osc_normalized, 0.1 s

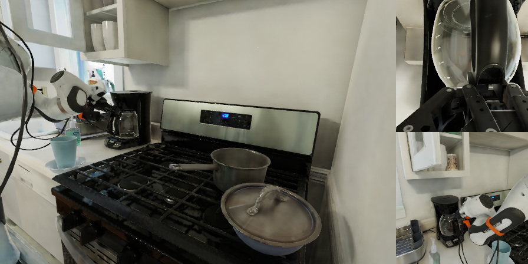R 636 425 187, 84 10 -53, -11 99 1, 29. Camera -36 -499 350, 84 50 -22, 52 -85 5

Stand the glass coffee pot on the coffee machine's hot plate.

[0.000, 0.000, 0.000, 0.000, 0.000, 0.000, 0.99]
